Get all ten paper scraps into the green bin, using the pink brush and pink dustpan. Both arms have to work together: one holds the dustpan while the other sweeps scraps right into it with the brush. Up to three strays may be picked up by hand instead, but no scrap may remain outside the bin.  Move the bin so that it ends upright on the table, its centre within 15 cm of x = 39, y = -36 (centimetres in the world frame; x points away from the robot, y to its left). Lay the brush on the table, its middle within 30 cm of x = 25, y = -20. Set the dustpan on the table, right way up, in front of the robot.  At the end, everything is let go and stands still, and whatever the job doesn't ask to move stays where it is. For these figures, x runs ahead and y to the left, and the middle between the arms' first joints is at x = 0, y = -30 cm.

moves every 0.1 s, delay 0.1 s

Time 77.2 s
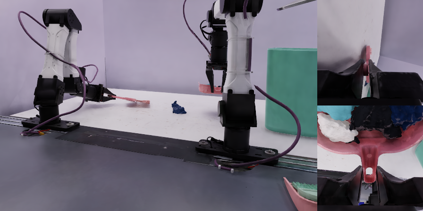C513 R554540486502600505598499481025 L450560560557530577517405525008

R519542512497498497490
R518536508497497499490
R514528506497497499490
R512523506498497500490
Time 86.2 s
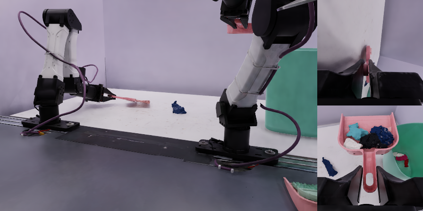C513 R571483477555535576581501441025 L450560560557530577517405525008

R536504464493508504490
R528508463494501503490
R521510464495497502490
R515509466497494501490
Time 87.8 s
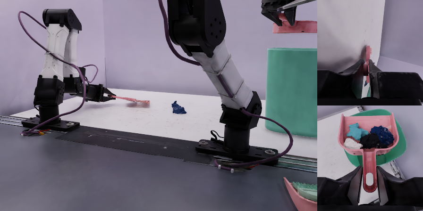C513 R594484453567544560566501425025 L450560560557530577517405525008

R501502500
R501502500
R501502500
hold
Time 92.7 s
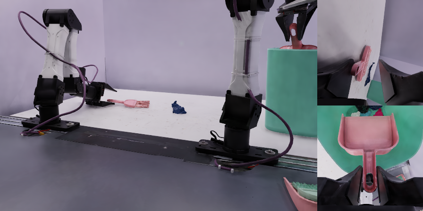C513 R603494461535591522566493425025 L450561559557532576517405527050

R490454506519524468490 L499510497488500508500
R492456508525524465490 L499512497485500511500
R491466509529521464490 L499513497482500514500
R489474508532519464490 L498513497481500515500
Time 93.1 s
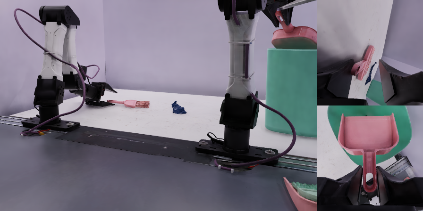C513 R594484462560575529553490416025 L450562559556541573521409535050

R482485520529507471490 L496513496480500516500
R476491531525495478490 L495513494479499518500
R475492543519483486490 L494514492477499519500
R475493548513475492490 L492514490476499521500
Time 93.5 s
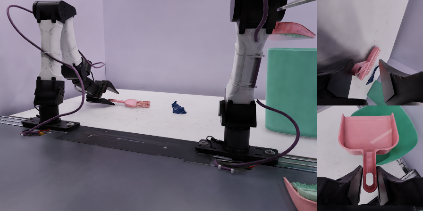C513 R583484466571552548557496418025 L451562560551557564531418548050

R479492547510469495490 L490514488474500522500
R477495547507463497490 L488514485472500523500
R478500539506460498490 L486513482471500525500
R481500532507461498490 L485513479469500525500
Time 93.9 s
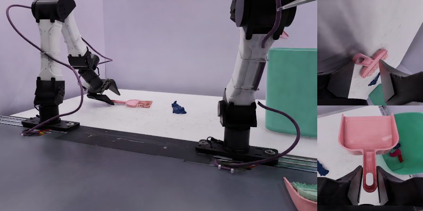C513 R576486477556548568578498437025 L451563560540576550543436563050

R481504526507461498490 L484510476468501525500
R479506524508460497490 L483506472468501525500
R477511520508460497490 L473482484480500525500
R476513516508459497490 L464461496492500525500
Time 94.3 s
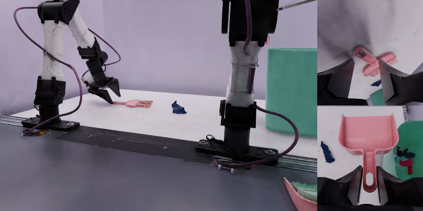C513 R573492480531549582593500464025 L450563559525592529554461575050

R474517512509459497490 L453460526503499530500
R472520509509459496490 L448466551511499535500
R467526507509460496490 L444474569515499539500
R463528506509461496490 L440487575514498542500
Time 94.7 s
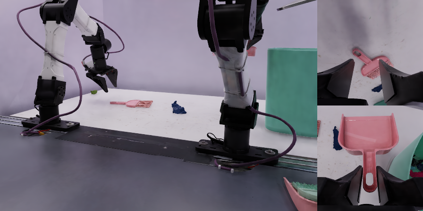C513 R569503480503548587600503495025 L443551570504594534562470573050

R460529506509464496490 L437492573513497544500
R459530505509467497490 L437487574514497544500
R457530506509470497490 L438479577517496544500
R454530507509471497490 L439473582520496543500
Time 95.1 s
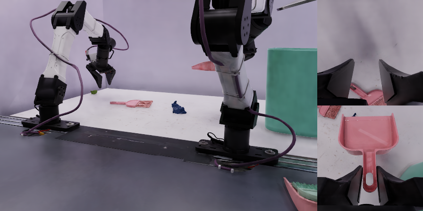C513 R559516479477547585597504524025 L430551593473585546570485570050

R450529510510470497490 L444479579520496538500
R450528512510471498490 L449486574519495534500
R450528515511472498490 L461500549513495524500
R449528517511472499490 L473509528509495516500
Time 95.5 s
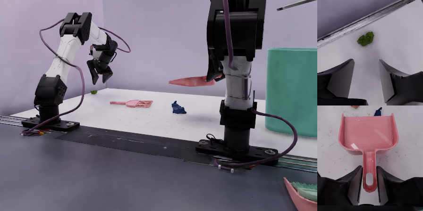C513 R544529478454546576586502550025 L419551615450564558574497568050

R448530519511471499490 L481505510505496510500
R447530521511471500490 L485500504504496507500
R452530518510475500490 L486498501502496506500
R457530514509478500490 L487497500502496505500
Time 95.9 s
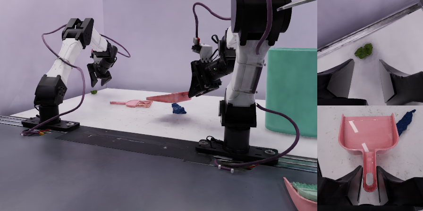C513 R531541480437546563572503570025 L416555619446559560574500568050

R469528507509485500490 L487498499501496505500
R478524503510490501490 L487498498501496505500
R486520500508494501490 L487498498501495505500
R490516499506496501490 L487498498500495505500
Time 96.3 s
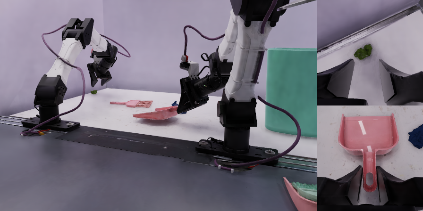C513 R521556480428547550559504581025 L416554620445558561574499568050

R492508502506497501490 L488498498500496504500
R494506500504497501490 L491499499500497503500
R495503499503498501490 L494500499
R496501499 L497501500
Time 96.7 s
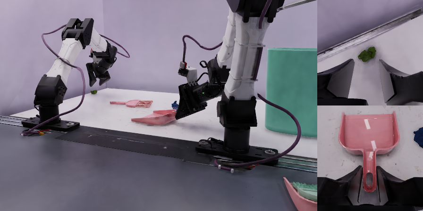C513 R520560480427546550557502582025 L413554619441555559571502570050

R496501498
R496500498
R495500498
R496500498 L502498501
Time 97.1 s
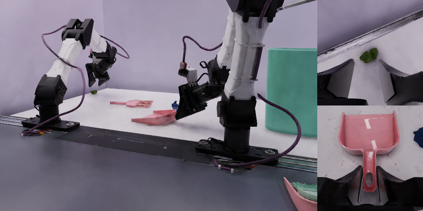C513 R520560480427546550557501582025 L412554619440555558571503571050

R496500499 L502498501
R497500500 L501498501
R498500500 L501497501
R498500499 L502497501
